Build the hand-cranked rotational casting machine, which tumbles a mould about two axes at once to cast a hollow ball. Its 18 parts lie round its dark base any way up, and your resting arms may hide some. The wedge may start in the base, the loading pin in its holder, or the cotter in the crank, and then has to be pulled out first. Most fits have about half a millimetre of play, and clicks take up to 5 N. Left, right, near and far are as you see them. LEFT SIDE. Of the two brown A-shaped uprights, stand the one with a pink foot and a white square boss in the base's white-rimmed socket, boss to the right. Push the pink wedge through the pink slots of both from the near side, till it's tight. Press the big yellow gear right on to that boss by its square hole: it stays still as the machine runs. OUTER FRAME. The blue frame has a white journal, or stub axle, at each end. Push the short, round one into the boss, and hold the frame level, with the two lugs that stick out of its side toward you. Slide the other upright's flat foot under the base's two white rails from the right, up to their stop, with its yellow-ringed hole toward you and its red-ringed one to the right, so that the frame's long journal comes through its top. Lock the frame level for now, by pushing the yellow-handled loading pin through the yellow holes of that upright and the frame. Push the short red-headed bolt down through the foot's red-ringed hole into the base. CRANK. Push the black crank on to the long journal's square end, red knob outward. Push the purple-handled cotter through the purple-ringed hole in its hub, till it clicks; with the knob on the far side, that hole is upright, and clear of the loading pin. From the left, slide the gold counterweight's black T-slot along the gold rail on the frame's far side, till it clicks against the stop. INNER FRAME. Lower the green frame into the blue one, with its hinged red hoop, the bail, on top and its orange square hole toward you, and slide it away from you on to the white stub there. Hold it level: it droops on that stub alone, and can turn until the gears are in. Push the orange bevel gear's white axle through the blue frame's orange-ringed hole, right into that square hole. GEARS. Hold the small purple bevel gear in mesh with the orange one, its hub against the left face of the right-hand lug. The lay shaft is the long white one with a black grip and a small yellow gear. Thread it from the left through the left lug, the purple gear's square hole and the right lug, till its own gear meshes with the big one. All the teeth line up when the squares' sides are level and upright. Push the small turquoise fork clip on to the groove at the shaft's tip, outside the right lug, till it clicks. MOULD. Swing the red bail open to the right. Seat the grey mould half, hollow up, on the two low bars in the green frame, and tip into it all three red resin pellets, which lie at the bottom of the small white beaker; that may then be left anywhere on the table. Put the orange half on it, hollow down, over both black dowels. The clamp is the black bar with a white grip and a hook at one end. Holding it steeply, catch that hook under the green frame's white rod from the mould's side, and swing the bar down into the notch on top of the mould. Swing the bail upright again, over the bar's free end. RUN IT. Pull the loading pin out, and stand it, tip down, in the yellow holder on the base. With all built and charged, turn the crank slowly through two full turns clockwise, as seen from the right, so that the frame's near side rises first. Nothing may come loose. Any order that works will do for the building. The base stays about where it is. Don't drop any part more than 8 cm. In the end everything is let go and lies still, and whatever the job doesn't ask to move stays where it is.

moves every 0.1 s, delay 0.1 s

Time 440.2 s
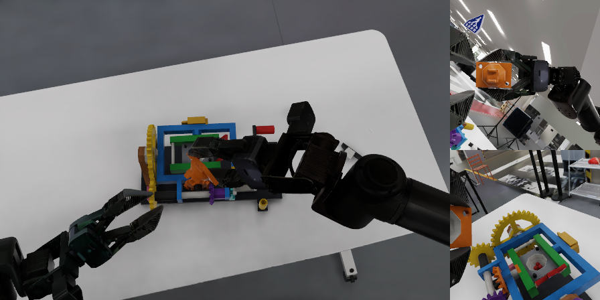C568 R485705327423560522548576456050e610668269 L470705310585480549545575452034e378676225

R491505495497500501490e492517500
R492504496e492519498
R493504497498500502490
R494504497
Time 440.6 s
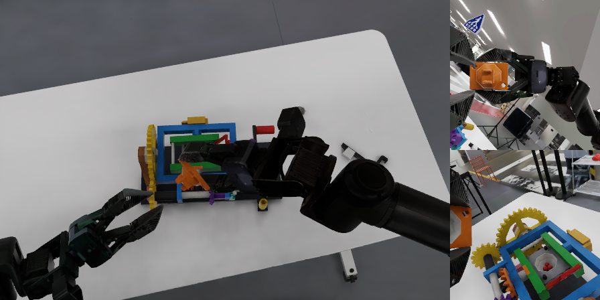C568 R481707325422560520547576454050e607674270 L470705310585480549545575452034e378676225

R494504498
R493504498499500501490e492515498
R493504497e491518496
R497503498
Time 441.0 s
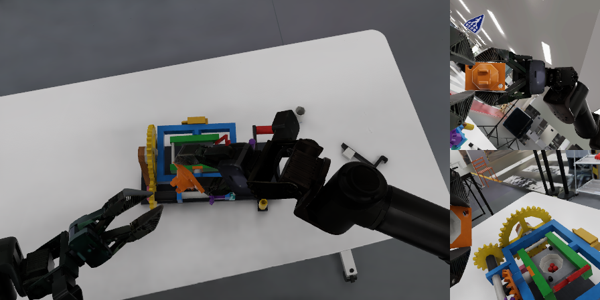C568 R478708324422559519546576453050e605677270 L470705310585480549545575452034e378676225

hold
hold
hold
L508498504501500500500
L514497508502501499500
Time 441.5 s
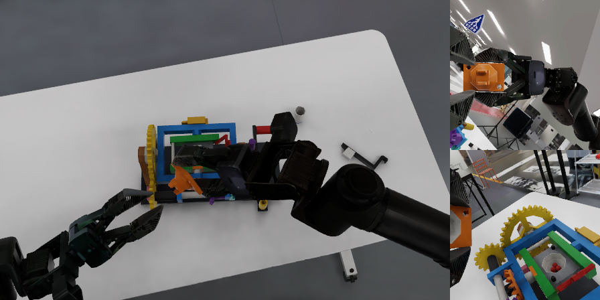C568 R478709324421559518545576453050e604679269 L471705311585480549545575452034e378676225

L514496507502501498500
L511498506
L509499505
L507499503
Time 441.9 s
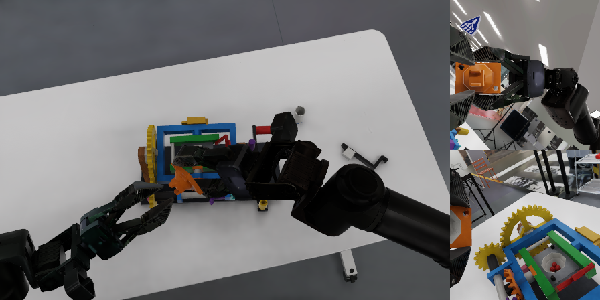C568 R478709324421559519546576453050e604679269 L475704314585477548546575453034e380678228

L506498503
L506498503
L507497503
L506498502
